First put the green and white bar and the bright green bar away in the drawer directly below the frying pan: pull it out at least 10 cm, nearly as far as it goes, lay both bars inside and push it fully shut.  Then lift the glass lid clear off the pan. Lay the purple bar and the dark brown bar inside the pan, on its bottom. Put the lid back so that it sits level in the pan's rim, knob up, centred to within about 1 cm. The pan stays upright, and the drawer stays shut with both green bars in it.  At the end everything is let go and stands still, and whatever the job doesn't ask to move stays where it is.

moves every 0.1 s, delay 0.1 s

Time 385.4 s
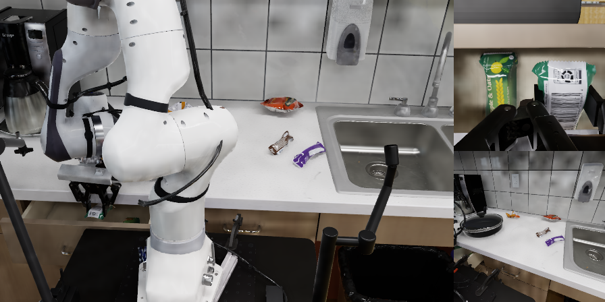C531 R409706497494600492400495507040e444542468

R506533500520500497490
R508541500515501498490
R509543503510502498490
R509542506507502499490
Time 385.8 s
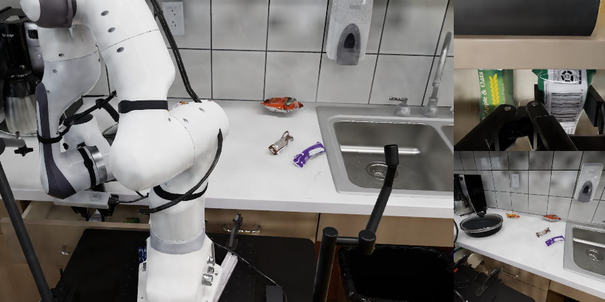C531 R408714496496599512400496505040e429550466

R507535508505502499490
R505528507504502499490
R503519505503502499490
R503512504
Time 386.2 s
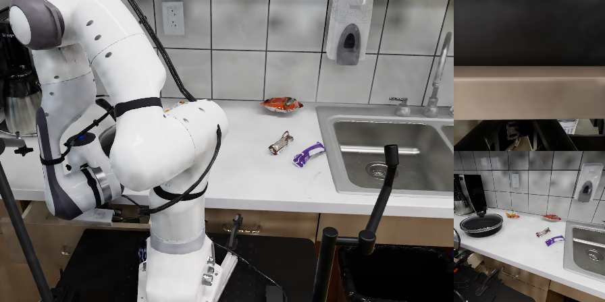C531 R410725497497599516400496505040e421561472

R502505502502501500522
R503501501502501500522
R503499500501501500522
R504498500501501500515
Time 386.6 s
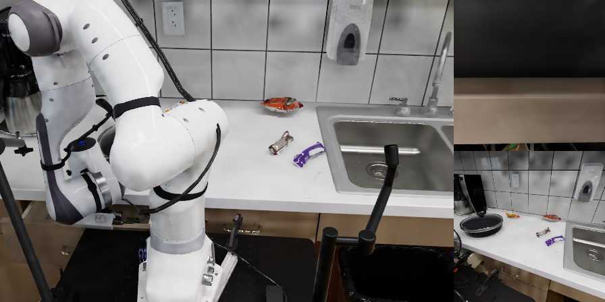C531 R409727498497599517400496505052e419564473

R504498500501501500505
R504498500
R504498499
R504499498
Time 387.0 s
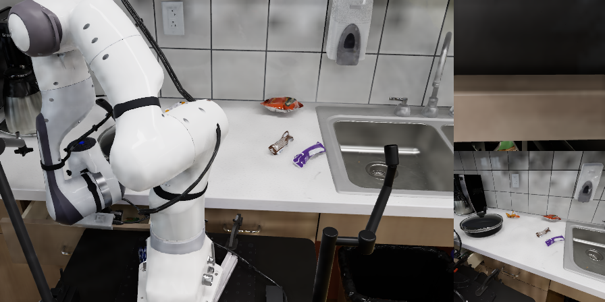C531 R409727499497598517400496506062e419564473

R504499498
R502499498
R501499498
hold
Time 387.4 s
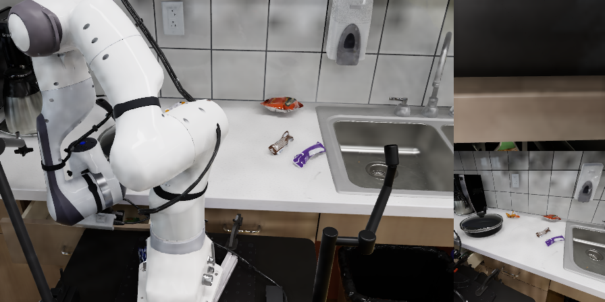C531 R410727499498598518400496507062e419564473

hold
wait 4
R500486499499500500500
R500473498498500500500
R499455494494500500500
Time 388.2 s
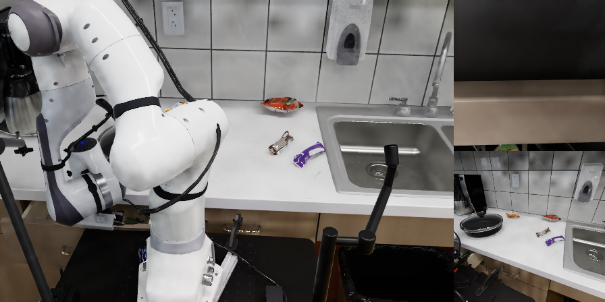C531 R410726498497598518400496507062e420562472

R500442489490500500500
R497431485487494502505
R495425482486489505505
R493431484494479509512
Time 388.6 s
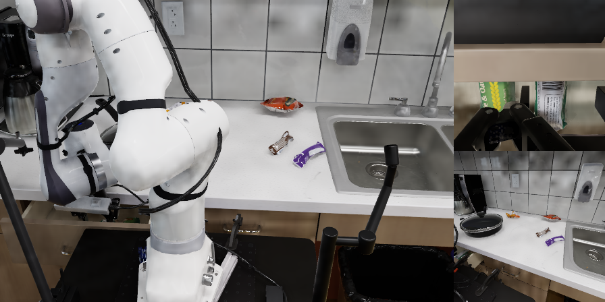C531 R407714496495599510400495505065e430550467

R494439490503472512508
R495453491510467511514
R493463489513465511507
R490471482510463508511
